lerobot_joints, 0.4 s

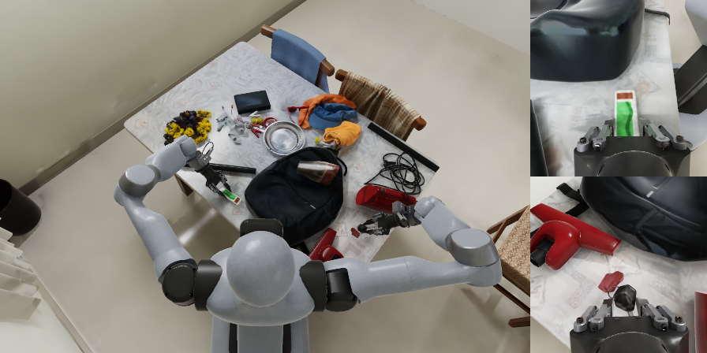R joints -75 -24 -2 93 51 26 -55, 298 -433 48, 8 55 -83, 99 -14 0, 33. L joints 149 55 -79 -59 -57 -33 73, 470 151 12, -38 -56 -73, -83 56 0, 35. Camera -169 1 1318, 49 -1 -87, 0 -100 1
{"right_j1.pos": -74.5, "right_j2.pos": -23.6, "right_j3.pos": -2.5, "right_j4.pos": 93.1, "right_j5.pos": 51.4, "right_j6.pos": 26.2, "right_j7.pos": -55.5, "right_grip.pos": 37, "left_j1.pos": 148.6, "left_j2.pos": 54.5, "left_j3.pos": -79.5, "left_j4.pos": -59.5, "left_j5.pos": -56.6, "left_j6.pos": -32.9, "left_j7.pos": 72.5, "left_grip.pos": 39}

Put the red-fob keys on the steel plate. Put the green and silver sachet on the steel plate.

{"right_j1.pos": -70.7, "right_j2.pos": -27.6, "right_j3.pos": -5.5, "right_j4.pos": 96.4, "right_j5.pos": 55.2, "right_j6.pos": 23.9, "right_j7.pos": -55.3, "right_grip.pos": 0, "left_j1.pos": 148.0, "left_j2.pos": 53.8, "left_j3.pos": -80.0, "left_j4.pos": -57.7, "left_j5.pos": -57.8, "left_j6.pos": -33.7, "left_j7.pos": 74.9, "left_grip.pos": 0}
